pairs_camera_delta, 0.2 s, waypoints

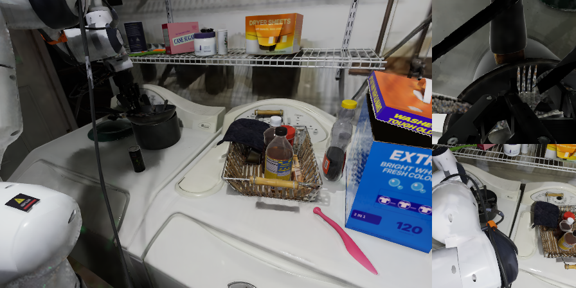R -323 -138 915, 17 83 54, 13 -56 82, 38. Camera 463, -6 -86 -51

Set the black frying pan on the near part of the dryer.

position x=+0 y=+0 z=+1 grip=-1
